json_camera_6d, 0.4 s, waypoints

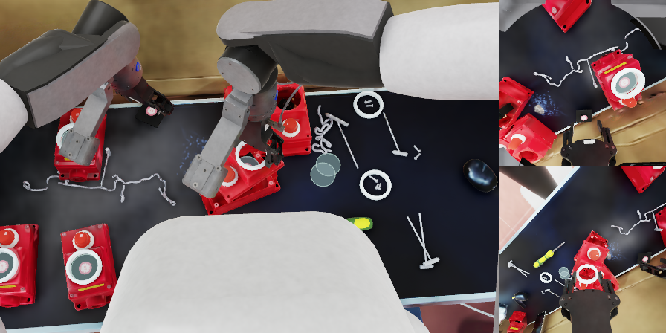R 6 -25 953, 1 39 92, -83 -51 23, 52. L -177 -110 1067, 8 21 97, -90 -41 17, 61. Camera 991, 0 -39 -92
{"right": {"position": [0.006, -0.025, 0.953], "rotation": [-0.559, 0.766, -0.318, -0.829, -0.510, 0.230], "gripper": 0.052}, "left": {"position": [-0.177, -0.110, 1.067], "rotation": [-0.436, 0.887, -0.150, -0.896, -0.412, 0.165], "gripper": 0.061}}

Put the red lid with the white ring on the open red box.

{"right": {"position": [-0.004, -0.018, 0.962], "rotation": [-0.565, 0.760, -0.319, -0.825, -0.518, 0.226], "gripper": 0.040}, "left": {"position": [-0.177, -0.110, 1.067], "rotation": [-0.436, 0.887, -0.150, -0.896, -0.412, 0.165], "gripper": 0.059}}
